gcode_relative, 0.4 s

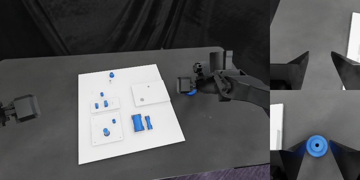R 458 -302 49, 59 -7 -81, -11 -99 0, 52. L 378 330 137, 42 9 -90, 21 -98 0, 50. Camera 171 22 537, 51 -12 -85, -18 -98 4

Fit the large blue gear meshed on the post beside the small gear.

T1 G91 G1 X-0.5 Y1.8 Z-13.6 A0.0 B0.0 C0.0 S51.6
T2 G91 G1 X0.0 Y0.0 Z0.0 A0.0 B0.0 C0.0 S50.3
